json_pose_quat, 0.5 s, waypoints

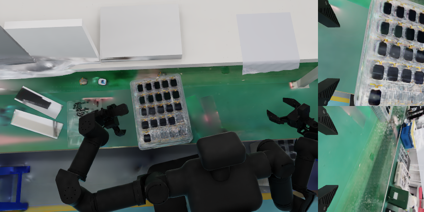R 272 -451 139, 75 31 -58, 38 -93 -1, 108. L 368 342 110, 11 -27 -96, -99 -10 -9, 108. Camera 20 222 1492, 27 -6 -96, -22 -98 0
{"right": {"position": [0.272, -0.451, 0.139], "rotation": [0.094, -0.874, -0.169, -0.446], "gripper": 0.108}, "left": {"position": [0.368, 0.342, 0.110], "rotation": [0.063, 0.730, -0.667, 0.136], "gripper": 0.108}}

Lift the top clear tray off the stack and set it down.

{"left": {"position": [0.364, 0.286, 0.080], "rotation": [0.083, 0.663, -0.741, 0.075]}}
